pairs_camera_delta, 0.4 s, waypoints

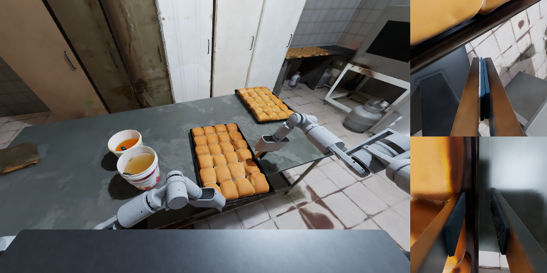R 330 125 861, -22 64 74, 96 0 29, 24. L 65 339 652, 53 63 57, 83 -23 -51, 0. Base. Camera 752, 0 -71 -71

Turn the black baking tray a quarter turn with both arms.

R: position x=-1 y=+5 z=+5 rotation rx=+0.0 ry=+0.0 rz=+0.1 grip=-1 | L: position x=+1 y=+4 z=+6 rotation rx=+0.0 ry=+0.1 rz=-0.1 | base forward=+0 left=+0 turn_left=+0.0
